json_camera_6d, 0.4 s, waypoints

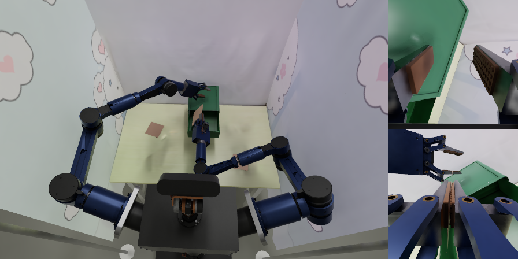R 39 -71 1189, 3 -74 67, 85 37 37, 1. L 68 -214 1300, 69 3 72, 56 -66 -50, 45. Camera 1282, -1 -52 -85
{"right": {"position": [0.039, -0.071, 1.189], "rotation": [0.525, -0.557, -0.643, 0.851, 0.372, 0.372], "gripper": 0.001}, "left": {"position": [0.068, -0.214, 1.300], "rotation": [-0.462, -0.752, 0.470, 0.560, -0.658, -0.503], "gripper": 0.045}}

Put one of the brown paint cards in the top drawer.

{"right": {"position": [0.037, -0.061, 1.208], "rotation": [0.512, -0.591, -0.623, 0.859, 0.366, 0.359], "gripper": 0.000}, "left": {"position": [0.068, -0.214, 1.300], "rotation": [-0.456, -0.756, 0.470, 0.563, -0.654, -0.505], "gripper": 0.045}}
